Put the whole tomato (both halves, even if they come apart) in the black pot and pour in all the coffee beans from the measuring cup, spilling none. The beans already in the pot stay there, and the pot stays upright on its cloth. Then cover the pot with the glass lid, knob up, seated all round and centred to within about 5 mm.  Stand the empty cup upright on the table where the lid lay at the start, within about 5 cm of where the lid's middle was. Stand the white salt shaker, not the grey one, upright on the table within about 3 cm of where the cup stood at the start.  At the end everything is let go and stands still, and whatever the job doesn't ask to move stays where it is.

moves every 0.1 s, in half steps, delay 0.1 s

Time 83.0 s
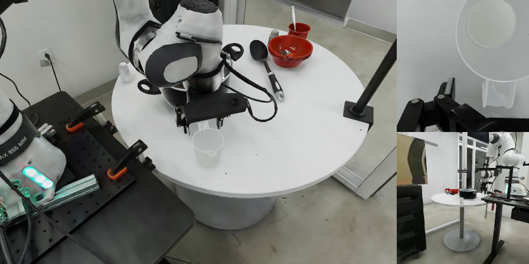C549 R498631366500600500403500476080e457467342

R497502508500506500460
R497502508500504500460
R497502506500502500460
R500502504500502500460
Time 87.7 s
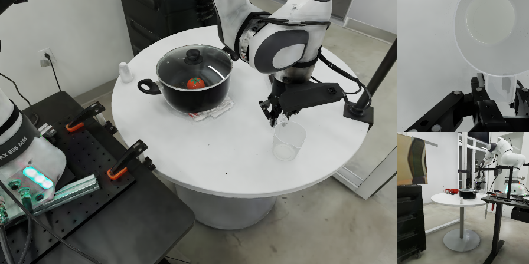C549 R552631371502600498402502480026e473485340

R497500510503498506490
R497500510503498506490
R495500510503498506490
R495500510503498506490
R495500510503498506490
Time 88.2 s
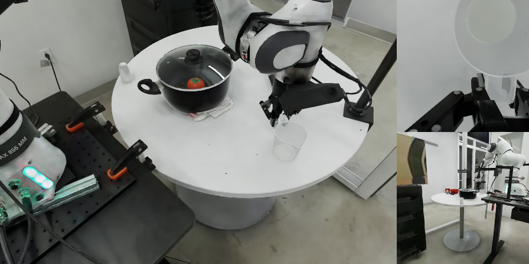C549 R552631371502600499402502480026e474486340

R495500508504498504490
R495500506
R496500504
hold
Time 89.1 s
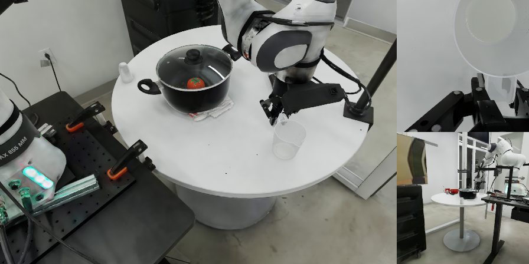C549 R552631372500600500402500479026e474486340

R498500498498500500522
R498500498498500500522
R500498500500500500515
R502494500500500500505
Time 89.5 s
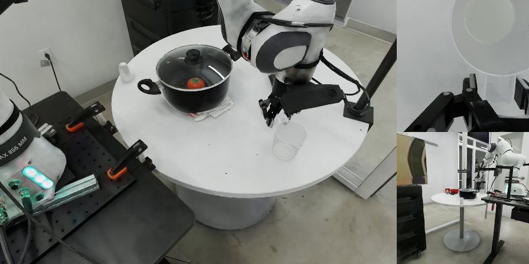C549 R551632372499600500402500479042e474486340

R504494500
R504494500
R504494500
R502494500
R500494498
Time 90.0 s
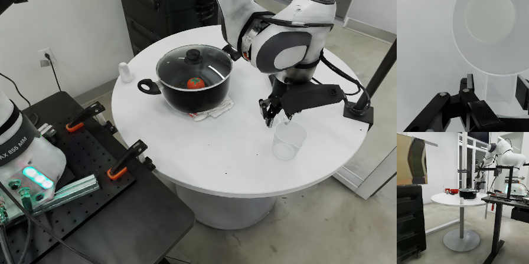C549 R552632372500600500402500479048e474486340

R500496498
R498496498
R498484498
R498472498
R498440500
R496414500
R494392499500500500540
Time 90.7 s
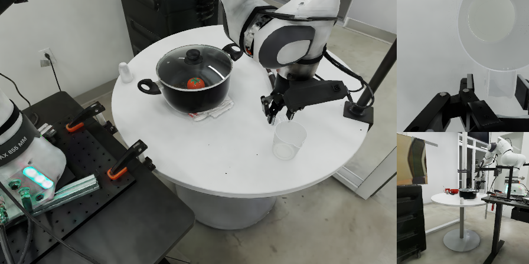C549 R553628373500600500402500479048e473484339

R488382495500500500540
R483400492500500500538
R479424490500500500529
R479458490500500500519
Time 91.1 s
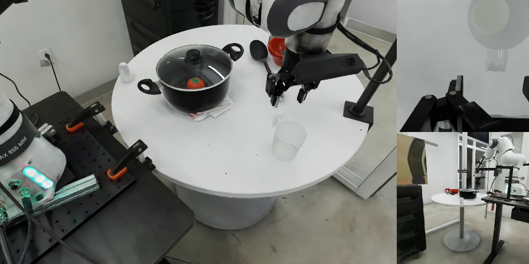C549 R554614374500600500402500479069e468477338

R481484490502500502510
R483500492
R487504493
R489504493
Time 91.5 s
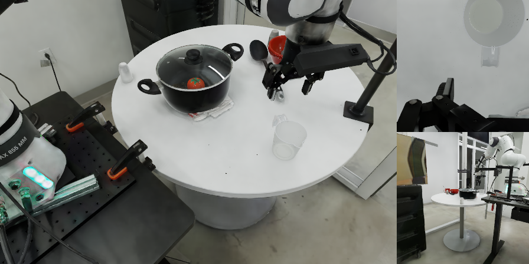C549 R553609373500600500402500479088e465473337

R490502495
R492500495
R494498497
R498496500
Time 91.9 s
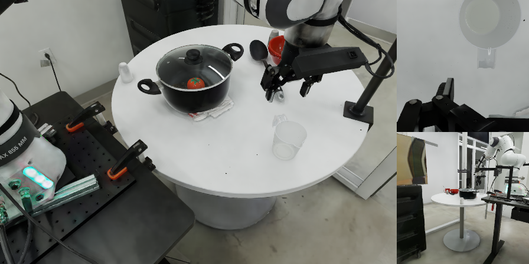C549 R552609372499600500402499479088e466473337

hold
hold
hold
hold
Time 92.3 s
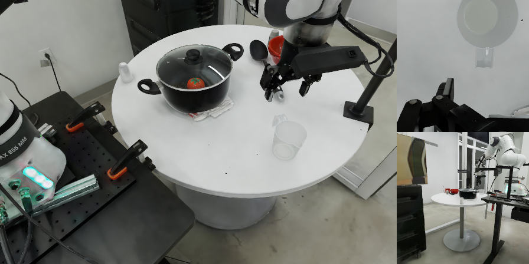C549 R551609372499600500402499479088e465472337

R504502500
R504502500
R502502500
hold
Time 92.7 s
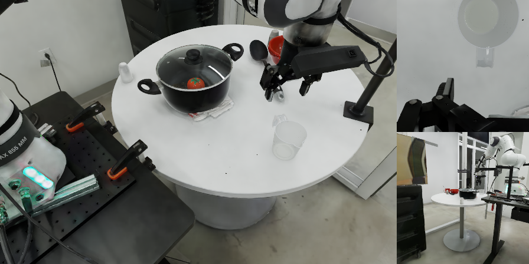C549 R551608372499600500402499479088e465472337

hold
hold
hold
hold
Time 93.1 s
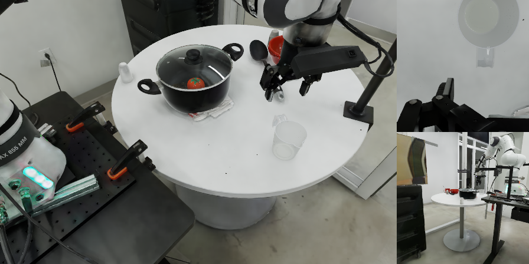C549 R551609372499600500402499479088e465472337

hold
hold
hold
hold
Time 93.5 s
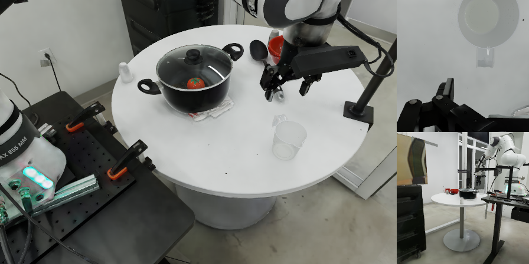C549 R552609372499600500402499479088e465472337

hold
hold
hold
hold
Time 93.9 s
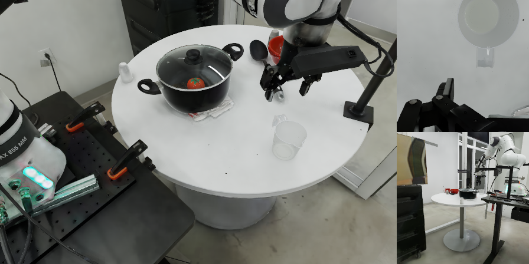C549 R552609372499600500402499479088e465472337

done
